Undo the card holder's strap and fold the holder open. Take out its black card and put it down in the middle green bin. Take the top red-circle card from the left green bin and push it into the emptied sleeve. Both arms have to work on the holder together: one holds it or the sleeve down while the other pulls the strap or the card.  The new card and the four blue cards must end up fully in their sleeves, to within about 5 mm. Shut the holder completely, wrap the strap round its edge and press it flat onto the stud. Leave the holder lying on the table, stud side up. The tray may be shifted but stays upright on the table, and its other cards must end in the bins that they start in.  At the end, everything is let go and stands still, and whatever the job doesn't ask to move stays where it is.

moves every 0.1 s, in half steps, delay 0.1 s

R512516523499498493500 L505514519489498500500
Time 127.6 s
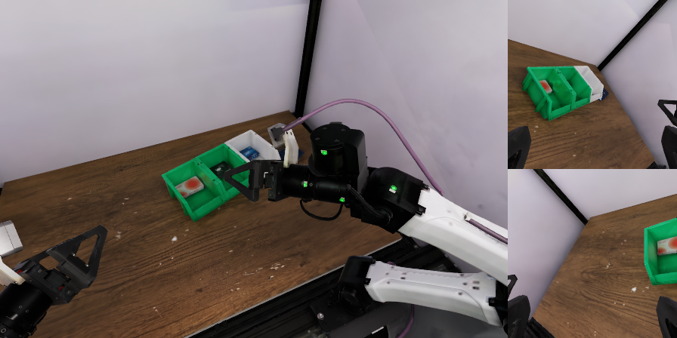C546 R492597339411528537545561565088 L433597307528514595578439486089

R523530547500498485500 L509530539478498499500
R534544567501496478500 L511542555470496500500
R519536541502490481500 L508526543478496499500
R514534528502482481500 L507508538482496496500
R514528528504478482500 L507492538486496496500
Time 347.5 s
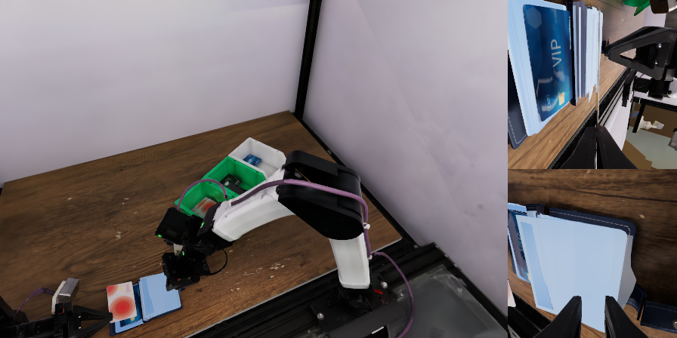C546 R449672314449582474575557535013 L423663296583540538536408518000

R502500501500500500495
R502500501500500500495
R502500501500500500495
R499498502500500500495
hold
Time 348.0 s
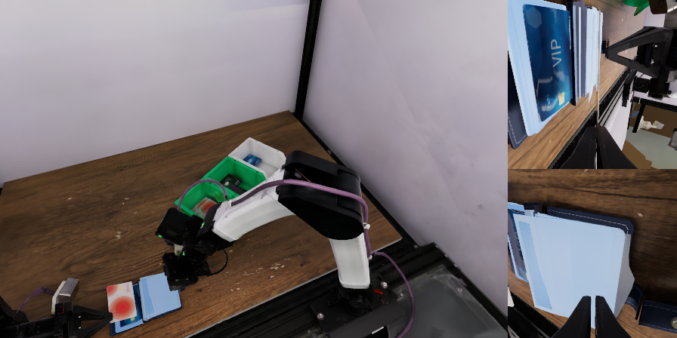C546 R449672313450582474575557534000 L423663296583540538535408518000

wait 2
R494500499
R489502495500502500508
R486502492500504500500
R481504489
R475502487502506501500
R476500494504506502500
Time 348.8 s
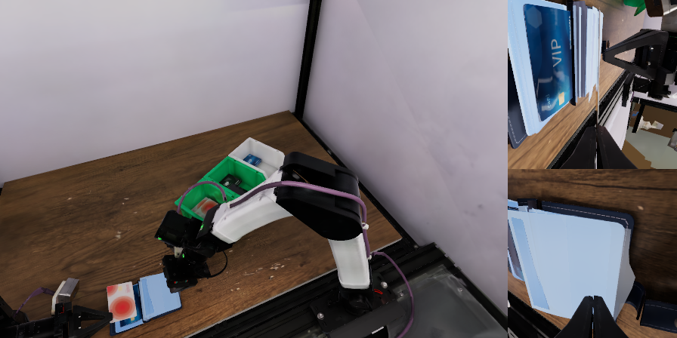C546 R449673312451583473576556533000 L423663296583540538535408518000

R478494499505506504500
R481492505505504504500
R482492507505504504500
R484494506
R484492506
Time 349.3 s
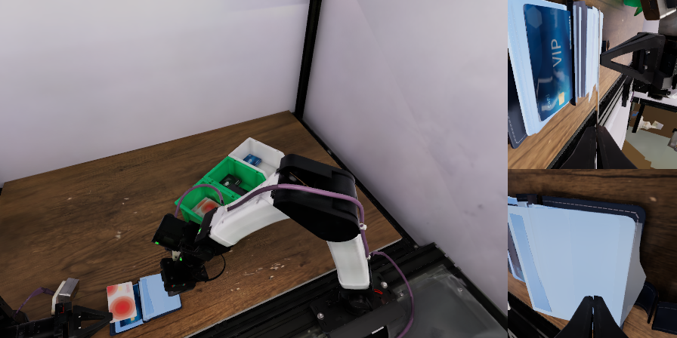C546 R448674311450583474576556532000 L423663296583540538535408518000

R485494504
R491496500
hold
hold
hold
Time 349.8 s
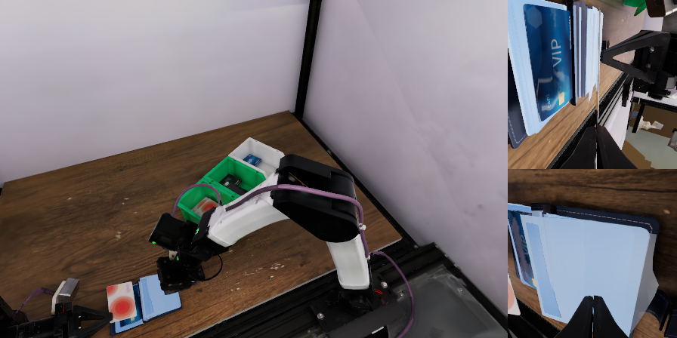C546 R446673311449582476576557533000 L423663296583540539535408518000

hold
R500506500
R500512500
R500516500
R500518500
R503514499
R504510500
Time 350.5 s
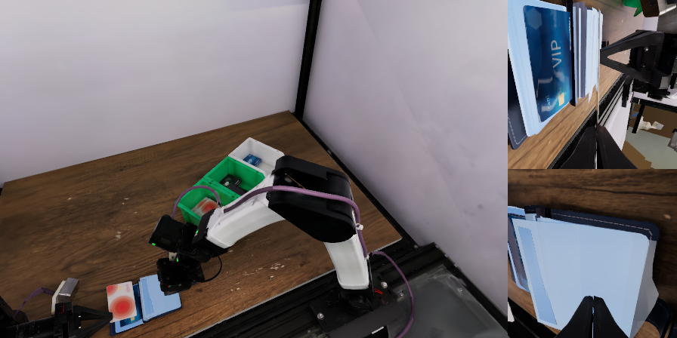C546 R445675312449582476576557533000 L423663297583540539535408518000

R507506499
R507506499
R510508498
R510508498
R510508498
R510508498
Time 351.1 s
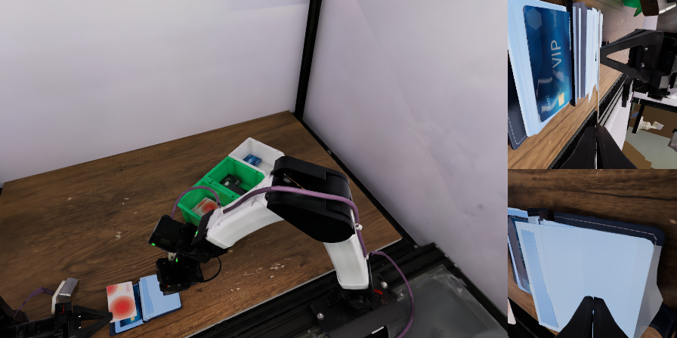C546 R445674312448582476575558533000 L423663297583540539535408518000

R510508498
R510508498
R510508498
R510508498
R510508498
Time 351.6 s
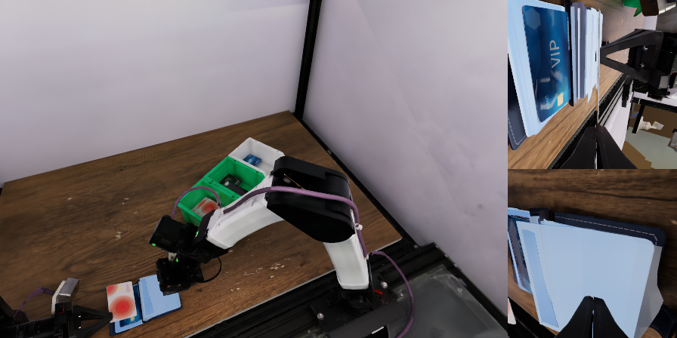C546 R445674312447581476575558533000 L423663297583540539535408518000

R510508498 L500506500503502499500
R510508498 L498512504504506500500
R512508499 L499516506506508501500
R510508498 L499518506505510502500
R510508498 L499514506505508502500
R510508498 L498510504505506502500
R510508498 L499508502504504502500
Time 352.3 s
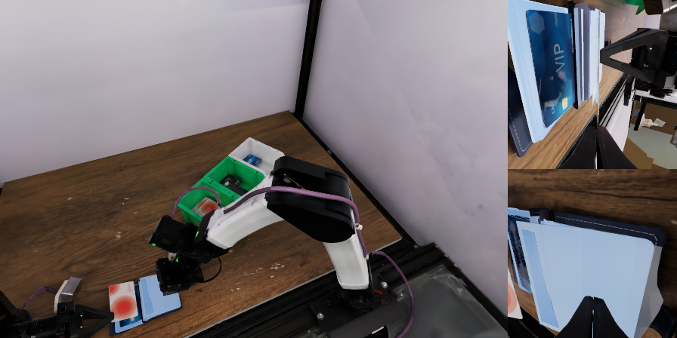C546 R445674312447581476575558533000 L423665297584539537536408516000

R510508498 L500506500
R510508498 L500506500
R510508498 L500506500
R510508498 L500504500
R510508498
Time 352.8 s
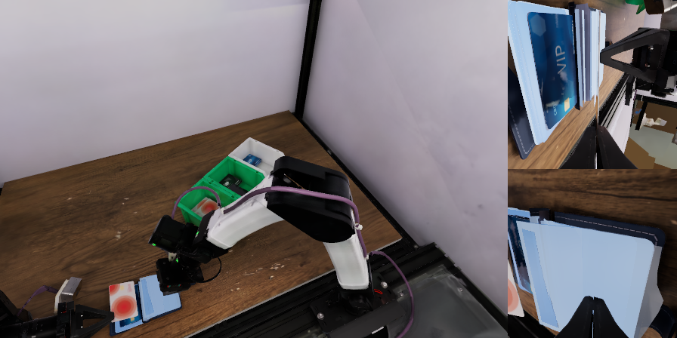C546 R445674312447581476574558533000 L423665297584539537536408515000

R510506498
R510506498
R510506498
R510506498
R510508498
R510508498 L502504501
R510508498 L504506502
R510508498 L505508502
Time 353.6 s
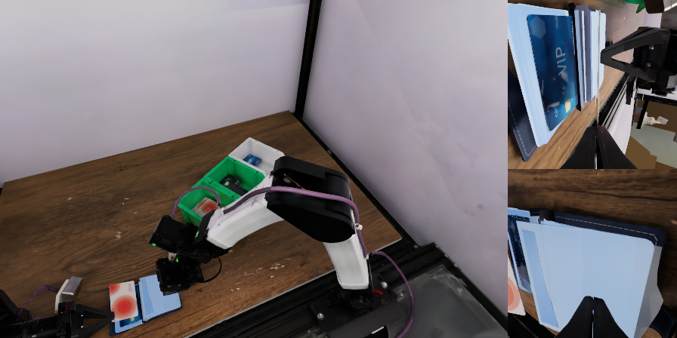C546 R445674312447581476574558533000 L423666298585539536537408513000

R510508498 L507510503
R510508498 L505506502
R510508498 L506504501
R510506498 L505502498495496496500
R510506498 L505500498495496496500
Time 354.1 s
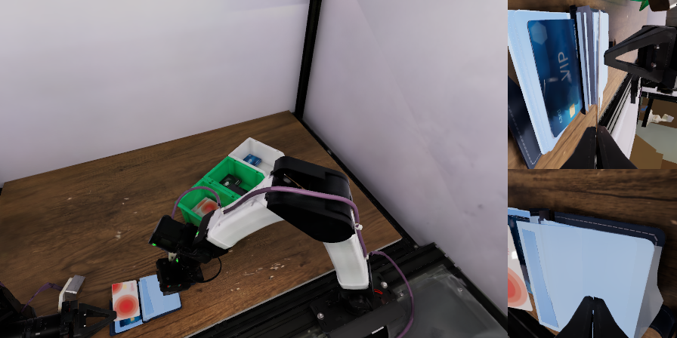C546 R445674312447581476574558533000 L423667298584540536539409511000

R510508498 L506500496496496494500
R510508498 L506500496496496494500
R510506498 L506500496495496496500
R510506498 L504500495497496497500
R510508498 L503500497
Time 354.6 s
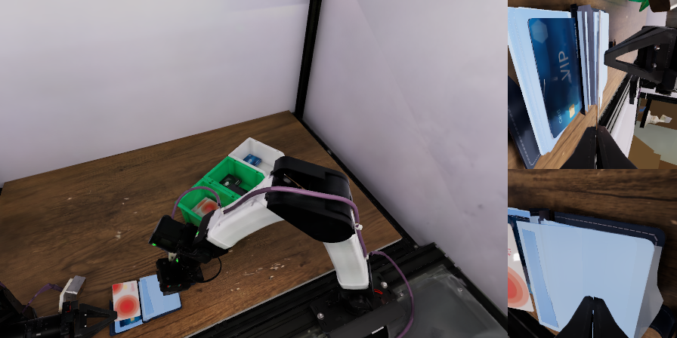C546 R445674312447581476574558533000 L424667298585539536537408513000

R510506498
R510508498
R510506498
R510508498
R510506498
R510506498 L502500501
R510508498 L505500502
R510508498 L508502506
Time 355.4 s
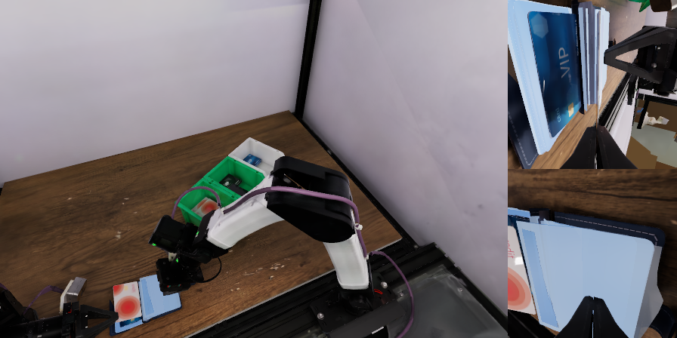C546 R445674312447581476574558533000 L424667298584539537536408514000

R510506498 L510502507
R510506498 L506500507
R510506498 L502500505
R510506498 L498498504
R510508498
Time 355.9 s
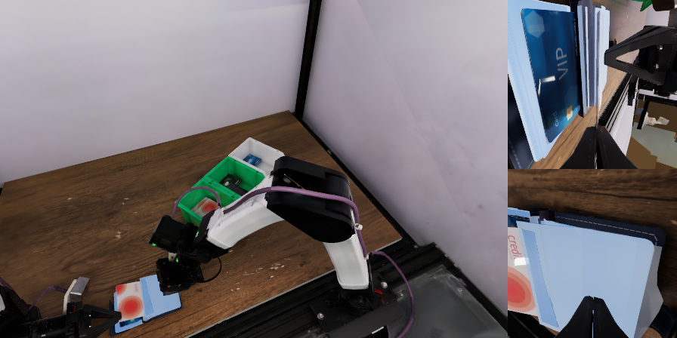C546 R445674312447581476574558533000 L425668298584539537537408514000

R510508498
R510506498
R510506498
R510508498
R510508498
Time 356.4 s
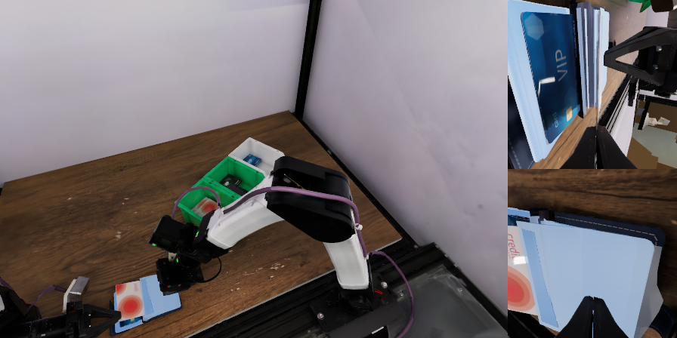C546 R445674312447581476574558533000 L425667299584539537537408513000

R510508498
R510508498
R510508498
R510508498
R510506498 L505502502
R510508498 L509504504
R510508498 L513506506
R510508498 L512508507
R510508498 L511508509
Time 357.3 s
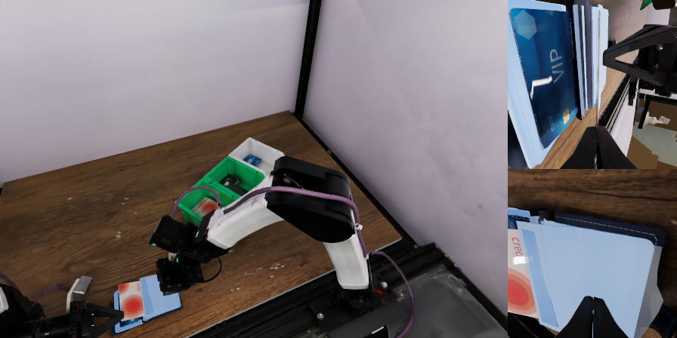C546 R445674312447581476574558533000 L427668299585539536537408513000

R510506498 L513508510
R510506498 L512508512
R510508498 L512506512
R510508498 L506506511
R510506498 L500504509
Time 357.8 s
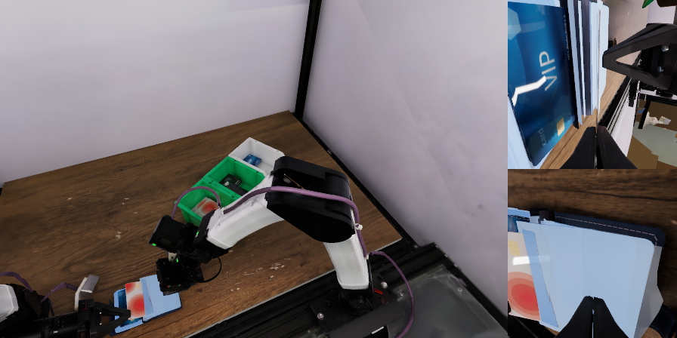C546 R445674312447581476574558533000 L430669300585539536537408513000

R510506498 L497504507
R510508498 L498504504
R510508498 L498504504
R510508498 L499504502
R510508498
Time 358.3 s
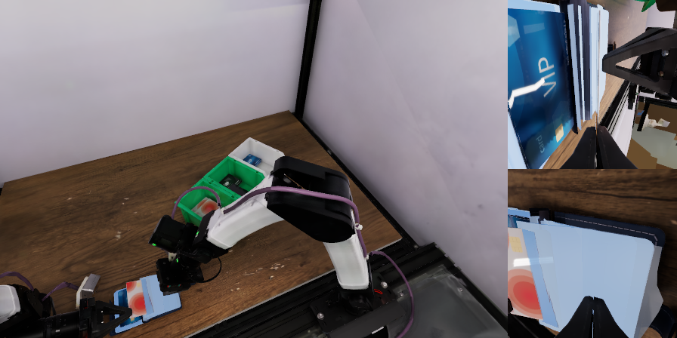C546 R445674312447581476574558533000 L430669301584539537536408514000

R510506498
R510506498
R510508498
R510508498
R510506498
R510506498
R510508498
R510506498 L504506502499502502506
R510508498 L509508504
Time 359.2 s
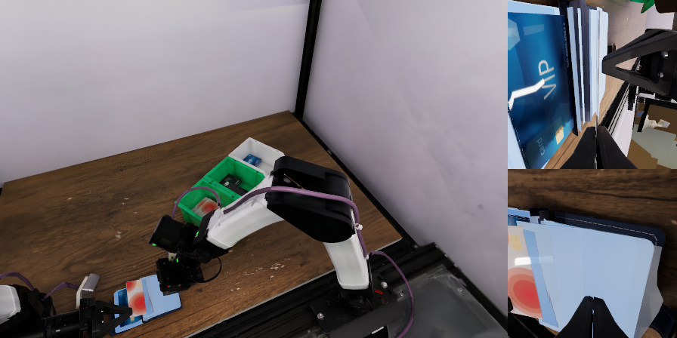C546 R445674312447581476574558533000 L430669301584539537536408513000

R510506498 L513512506
R510508498 L515514506
R510508498 L513516506
R510508498 L512516507
R510506498 L506516507
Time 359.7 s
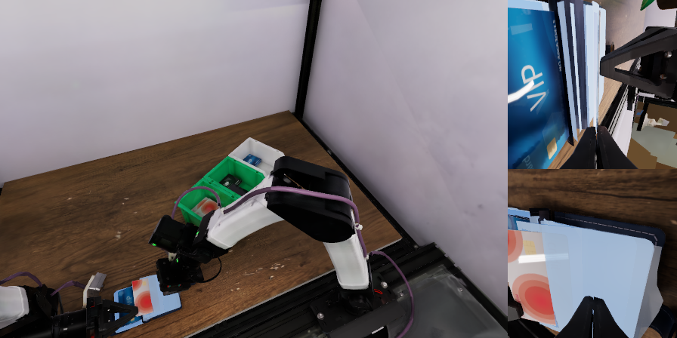C546 R445675312447581476574558533000 L434670302585537537535407512000

R510506498 L506518507
R510506498 L506518507496498505500
R510506498 L504518506498500505500
R510506498 L500516504497500507500
R510506498 L497516503497500507500
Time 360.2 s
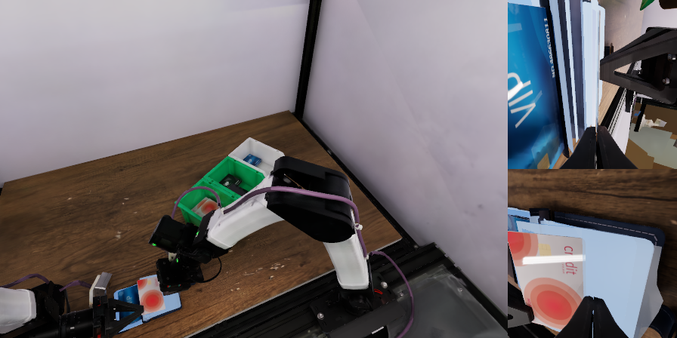C546 R445675312447581476574558533000 L436671303586536537534407513000

R510506498 L496516500497500507500
R509506500 L496516500497500507500
R509506500 L494514499499500508500
R509506500 L494514499499500508500
R509506500 L496512498497500507500
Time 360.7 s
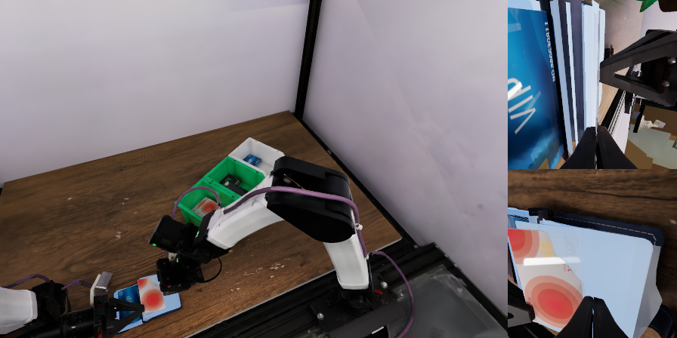C546 R445675312447581476575558533000 L436671303586536537533407513000

R507506499 L496512500497500507500
R507504499 L496512498497500507500
R507504499 L496510498497502507500
R506504501 L496510498498502505500
R506504501 L496510498498502505500
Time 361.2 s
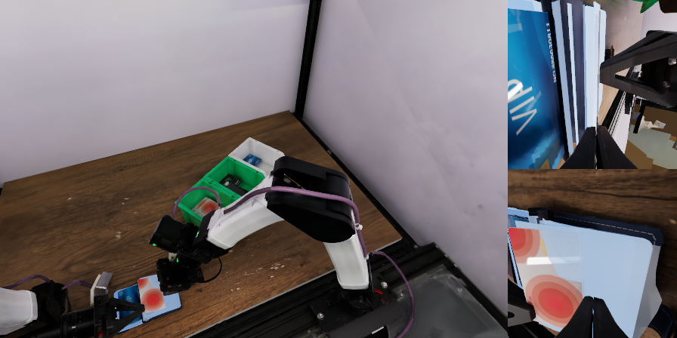C546 R445675312447581476575558533000 L436671303585536538534407513000

R504504500 L496510498498502505500
R504504500 L496510498498500505500
R504504500 L496508498498500505500
R504504500 L496508498
R504504500 L496506498
R504504500 L498504499
R504504500
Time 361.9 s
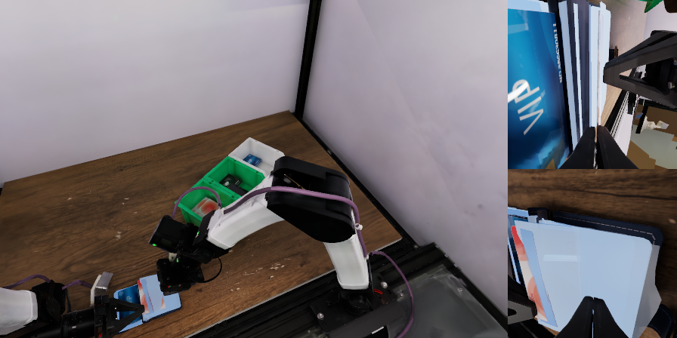C546 R445675312447581476575558533000 L436672303585538537535407514001

R504504500
R504504500
hold
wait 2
L498500499500500500514
L500500500500500500508
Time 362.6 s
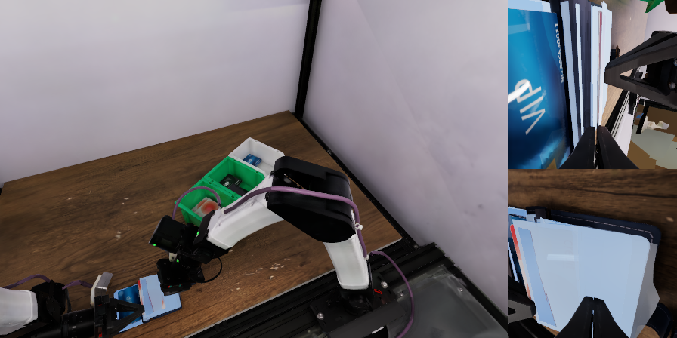C546 R445675311448582476575558533000 L436672303585538537535407514002

L500500500499500502506
L499508497
L491502496
L482498492
L474490489
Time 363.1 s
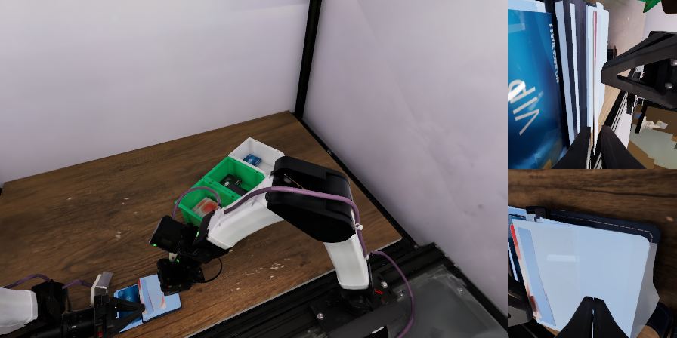C546 R445675311448582476575558533000 L436671303585538537535407514007

L467484486496500505500
L471462485495498496500
L476448485493496490500
L490448489497494486500
L502450496502494481500
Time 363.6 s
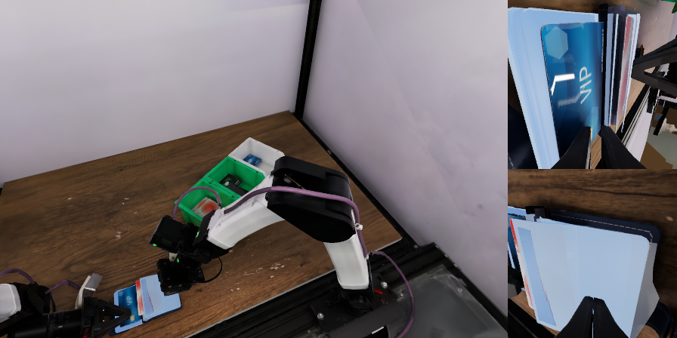C546 R445675311448582476575558533000 L426674300579553532549415521007

L515450505508494477500
L517450512511492474500
L516450518511490474500
L515450520513490475500
L515450522513488475500
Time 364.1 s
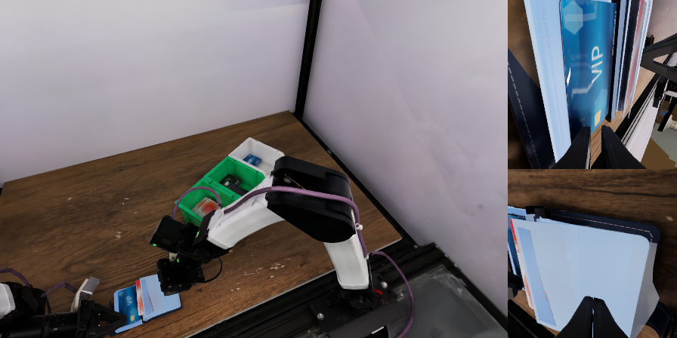C546 R445675311448582476575558533000 L426673298579555528550416523007

L514452523515488476500
L511456525515488476500
L511462525514490478500
L509468524513490480500
L508476521512492483500
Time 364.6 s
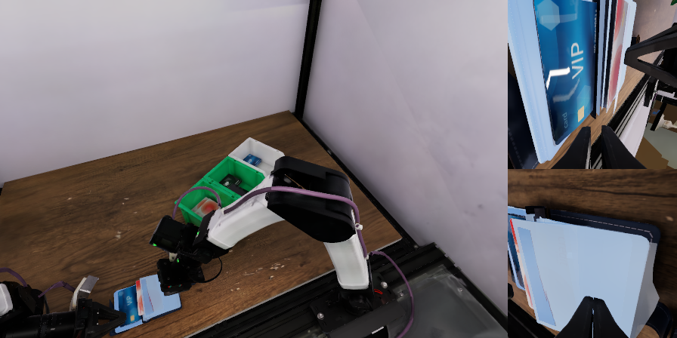C546 R445675311448582476575558533000 L427670299581550531546414522007

L506482516510494487500
L504486511507496490500
L503492508505496493500
L502498505
L502502501
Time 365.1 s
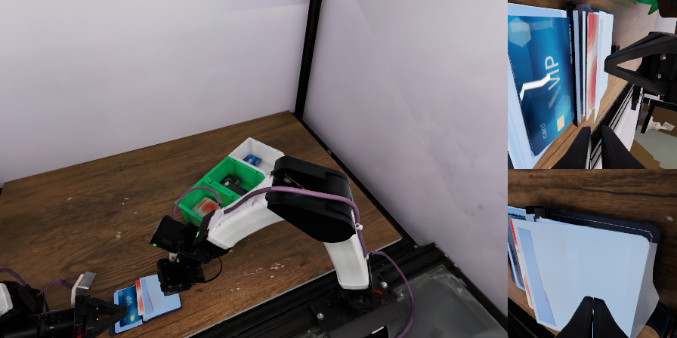C546 R445675311448582476575558533000 L428667301582544536540410519007

L500504500
L499506497
L499506497
L499506497
L501504498
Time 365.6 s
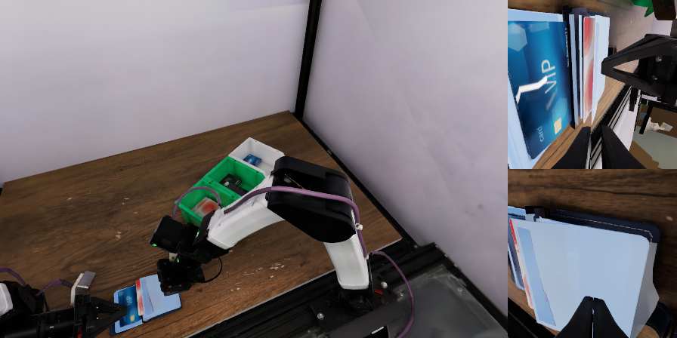C546 R445675311448582476575558533000 L428667301582543536540410518007

L502504496
L502502496
L502502496
L502502495
L503510503499502502500
L504516511
